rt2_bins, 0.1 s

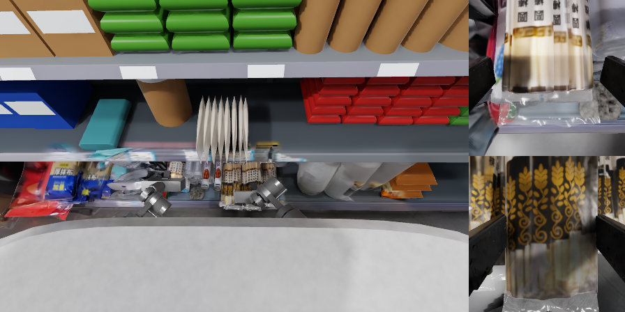R 446 -57 140, 42 0 -91, 0 -100 1, 68. L 523 329 137, 57 0 -82, 0 -100 0, 88. Base. Camera 62 -1 1122, 52 3 -86, 2 -100 -3

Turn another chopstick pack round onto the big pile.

0 130 128 128 128 127 128 126 129 128 127 128 128 128 20 128 128 128
